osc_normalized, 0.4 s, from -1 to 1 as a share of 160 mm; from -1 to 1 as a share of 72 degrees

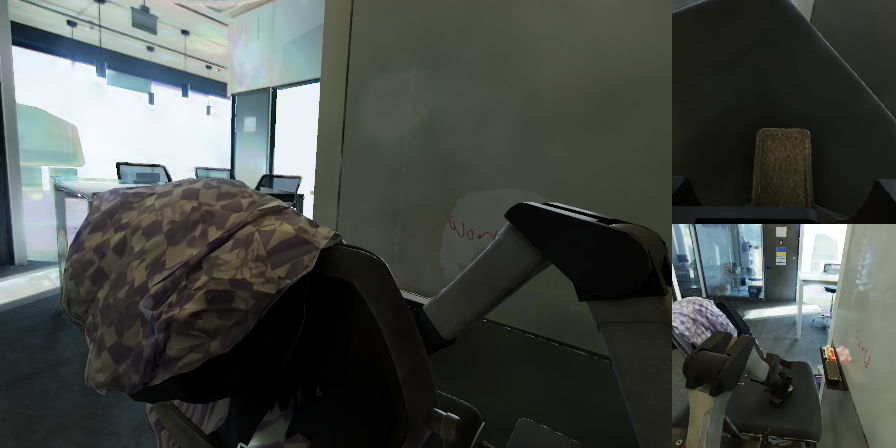R 435 -98 -2, 59 -29 -75, -41 -91 3, 48. Camera 117 395 434, 67 -73 -15, -73 -68 7

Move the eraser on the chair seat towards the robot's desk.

[0.000, 0.000, 0.000, 0.000, 0.000, 0.000, -1.00]
